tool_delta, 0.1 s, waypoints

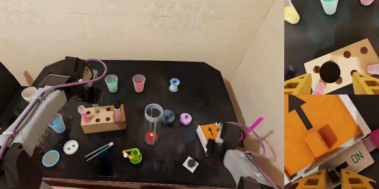R 319 755 323, 17 87 46, 94 0 -35, 14. L -210 580 478, 11 84 54, 97 2 -23, 46. Camera 788, 0 77 64, 100 0 0

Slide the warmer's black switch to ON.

R509521511500501499486 L500500500500500500501
